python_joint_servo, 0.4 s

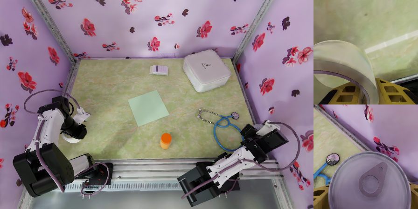R joints -65 32 21 -29 -17 -13, 143 -492 123, 57 -54 -62, -68 -73 1, 73. L joints 22 70 46 -67 0 44, 160 368 85, -2 0 -100, -37 -93 1, 15. Camera -106 -6 843, 50 -1 -87, -1 -100 0
right.servo_j([-1.132, 0.562, 0.364, -0.505, -0.292, -0.223])
right.gripper.move(0.073)
left.servo_j([0.383, 1.213, 0.803, -1.178, 0.007, 0.770])
left.gripper.move(0.015)

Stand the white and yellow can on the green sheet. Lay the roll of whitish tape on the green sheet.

right.servo_j([-1.077, 0.586, 0.370, -0.536, -0.384, -0.299])
right.gripper.move(0.033)
left.servo_j([0.054, 1.258, 0.867, -1.180, 0.009, 0.449])
left.gripper.move(0.000)
